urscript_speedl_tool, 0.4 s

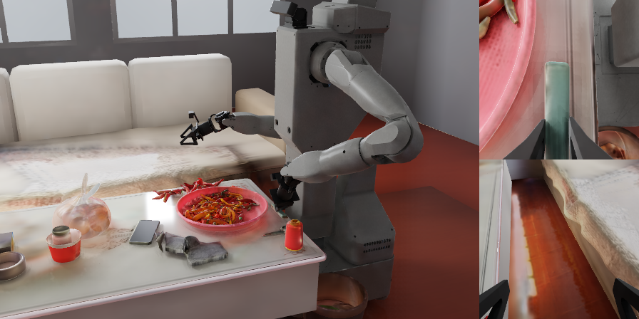R -262 702 2193, -91 42 -8, -9 0 100, 89. L 153 839 1745, -16 87 48, 95 -1 33, 20. Camera 886, 0 34 94, 100 0 0

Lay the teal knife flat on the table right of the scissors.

speedl(in_tool([0.000, 0.000, 0.000, 0.00, 0.00, 0.00]), a=5) # right
rq_move(2) # right
speedl(in_tool([-0.013, -0.002, 0.024, 0.03, -0.01, -0.02]), a=5) # left
rq_move(255) # left
